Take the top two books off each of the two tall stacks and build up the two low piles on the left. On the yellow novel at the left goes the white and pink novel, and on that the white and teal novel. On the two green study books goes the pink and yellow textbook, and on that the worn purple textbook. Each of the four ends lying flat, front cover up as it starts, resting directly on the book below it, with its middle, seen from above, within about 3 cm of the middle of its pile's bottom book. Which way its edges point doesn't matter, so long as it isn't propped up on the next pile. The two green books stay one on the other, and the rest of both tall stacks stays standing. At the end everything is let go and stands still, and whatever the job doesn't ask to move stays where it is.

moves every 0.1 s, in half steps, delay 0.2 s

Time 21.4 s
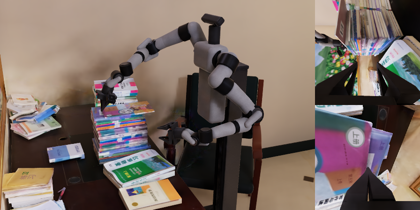C520 R433676709471595494411470467000e498606779 L504694679415518549516598492050e621671679

R546516511504502484500
R535516510503500490500
R514490508500500493500
R498464506
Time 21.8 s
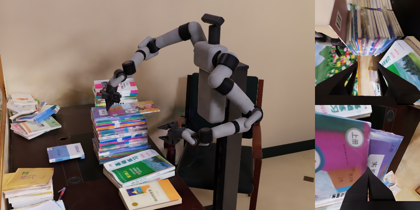C520 R439676709476597495409476466000e499604780 L504694679414517549515599492050e621671680

R469452509500502503500
R441446507497502515500
R449466513497502515500
R448474514497500515500
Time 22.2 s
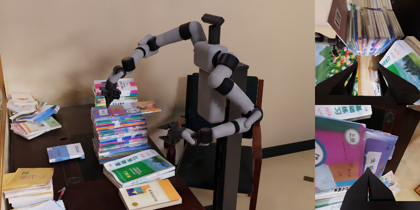C520 R435669710475597494409475466000e499602781 L504694679414517549515599493050e621671680

R442474515497500518500
R438472517497504518500
R466486513499502509500 Le497502510
R473490510499500509500 Le496504512
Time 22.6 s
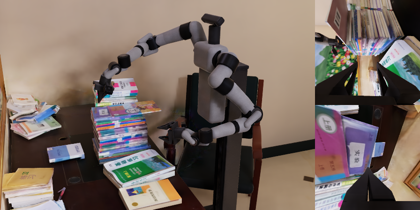C520 R424664712465593492413464467000e499601781 L504694679414517549515599492050e621672680

R471488506497500510500
R467486511499502509500
R475492511498502506500
R480494508
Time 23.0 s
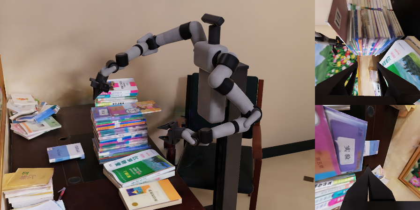C520 R420661712460591491415460467000e499601781 L504694679414516549515599493050e620672681

R481494506499502504500
R483498510501502506500
R486496502
R486496502499500504500
